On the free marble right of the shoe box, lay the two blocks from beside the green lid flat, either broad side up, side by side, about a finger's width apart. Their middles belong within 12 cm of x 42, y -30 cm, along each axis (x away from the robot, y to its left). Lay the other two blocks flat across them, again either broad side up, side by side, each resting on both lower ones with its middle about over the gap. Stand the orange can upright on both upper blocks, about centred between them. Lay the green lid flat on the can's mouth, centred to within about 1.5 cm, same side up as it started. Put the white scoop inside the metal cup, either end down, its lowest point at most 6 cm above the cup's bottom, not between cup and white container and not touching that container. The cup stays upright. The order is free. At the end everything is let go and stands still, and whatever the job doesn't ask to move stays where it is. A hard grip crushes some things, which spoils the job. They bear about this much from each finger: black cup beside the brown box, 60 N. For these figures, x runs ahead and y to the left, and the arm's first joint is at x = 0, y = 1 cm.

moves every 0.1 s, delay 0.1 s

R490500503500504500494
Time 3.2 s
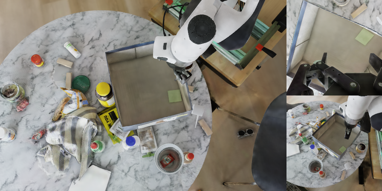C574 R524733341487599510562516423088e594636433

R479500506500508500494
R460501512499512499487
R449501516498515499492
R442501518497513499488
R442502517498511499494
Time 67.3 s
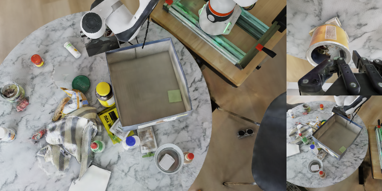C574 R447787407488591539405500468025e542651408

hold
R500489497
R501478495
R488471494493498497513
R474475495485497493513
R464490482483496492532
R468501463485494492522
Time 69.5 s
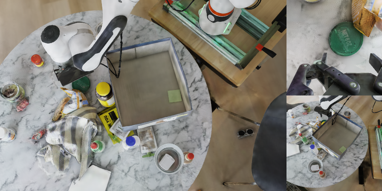C574 R427795355504600492412500452089e521675402

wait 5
R500509500
R499519500
R498527499
R498526498
R498517497
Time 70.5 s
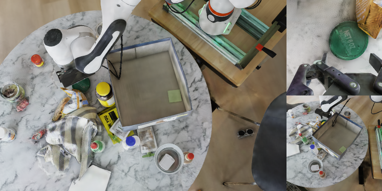C574 R427803355504600492412500452089e520678402

R499511498
R499506499
R499504499
R499501499500500500460
R499501499500500500460
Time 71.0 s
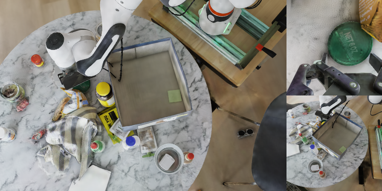C574 R427807354504600492412500452085e518681401

R499501500500500500460
R499502500500500500460
R499502500500500500460
R500502500500500500460
hold
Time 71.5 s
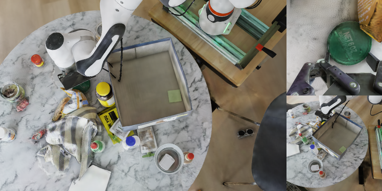C574 R427807354504600492412500452079e518680402

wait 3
R502499513
R504497525
R507480540
R508464542
R510448539
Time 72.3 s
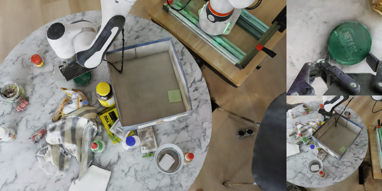C574 R428800368504600492412499452079e522673407

R512448537
R516454540
R520459543
R529469548
R534477549
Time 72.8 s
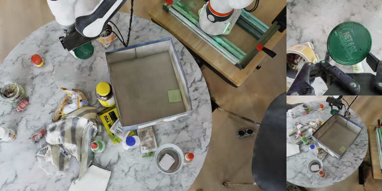C574 R436777390504600492412500452079e535655417

R538488548
R536492546
R531499537
R526502531
R514508515
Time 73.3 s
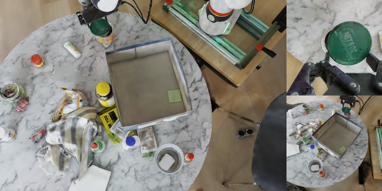C574 R451774411505600492412500452079e548645424

R505511505
R499508499
R499503499
R500497500
R501497500
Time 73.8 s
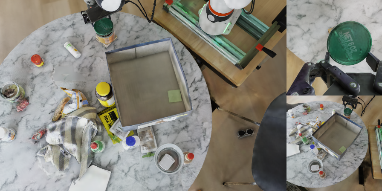C574 R453778414504600492412500452079e548645424

R502498500
hold
hold
hold
hold
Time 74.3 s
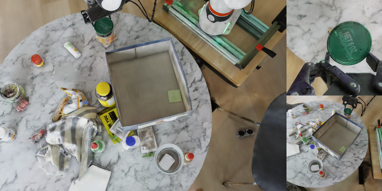C574 R454777414504600492412500452079e549644424

hold
R500508500
R500516500
R498518500
R498514500
R498506499
R499504499
